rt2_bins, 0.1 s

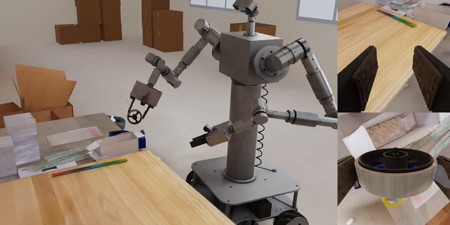R 507 -188 226, 47 -3 -88, 86 -22 46, 77. L 389 319 255, 72 -52 -46, -62 -79 -7, 35. Camera 980 1615 908, -32 -88 -34, -94 34 0

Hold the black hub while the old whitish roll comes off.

0 114 137 131 123 122 145 40 128 128 128 128 128 128 145
